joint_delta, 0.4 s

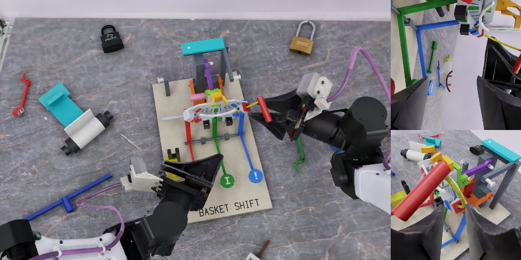R joints 7 92 37 54 -56 -5, 366 -112 196, 43 90 0, 90 -43 7, 26. L joints -63 93 27 51 -41 -94, 264 -18 141, 92 -34 -21, 15 -17 97, 60. Camera 5 6 868, 42 1 -91, 0 -100 -1

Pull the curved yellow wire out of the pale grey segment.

R500500518484517489501
